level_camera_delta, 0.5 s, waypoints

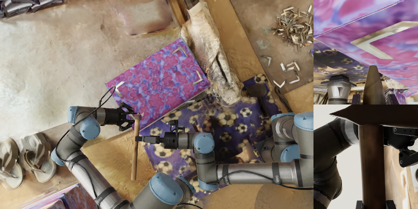R -92 1135 -69, -100 1 5, 1 100 -4, 25. L -108 1237 29, 82 57 -1, 1 1 100, 30. Camera 1498, -1 100 7, 100 1 0

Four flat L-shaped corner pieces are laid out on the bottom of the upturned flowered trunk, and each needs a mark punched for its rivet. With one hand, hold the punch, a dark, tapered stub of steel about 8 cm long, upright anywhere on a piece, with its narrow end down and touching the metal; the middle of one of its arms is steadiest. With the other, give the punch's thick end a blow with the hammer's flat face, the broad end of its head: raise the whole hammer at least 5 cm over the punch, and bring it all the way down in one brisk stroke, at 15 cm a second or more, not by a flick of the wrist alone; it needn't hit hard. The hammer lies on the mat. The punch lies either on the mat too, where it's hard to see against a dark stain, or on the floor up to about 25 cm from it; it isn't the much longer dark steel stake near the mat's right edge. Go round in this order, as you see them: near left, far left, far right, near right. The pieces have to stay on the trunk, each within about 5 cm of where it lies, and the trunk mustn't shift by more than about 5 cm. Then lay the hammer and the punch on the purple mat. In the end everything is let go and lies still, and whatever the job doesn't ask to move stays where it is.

R501494499500500500475 L473496542501490502470
